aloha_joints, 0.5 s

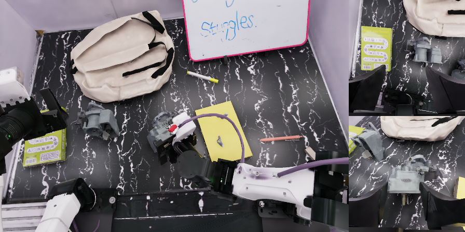R joints 76 93 30 44 34 23, 183 60 96, 74 61 -27, 58 -79 -18, 67. L joints 16 45 55 -56 1 0, 199 359 213, 69 17 -71, 26 -97 1, 86. Camera 9 -19 717, 36 8 -93, 2 -100 -8
[0.275, 0.784, 0.954, -0.971, 0.023, 0.007, 1.00, 1.320, 1.628, 0.526, 0.762, 0.598, 0.396, 0.78]

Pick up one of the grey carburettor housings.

[0.275, 0.784, 0.954, -0.971, 0.023, 0.007, 1.00, 1.439, 1.634, 0.878, 0.167, 0.930, 0.832, 0.30]
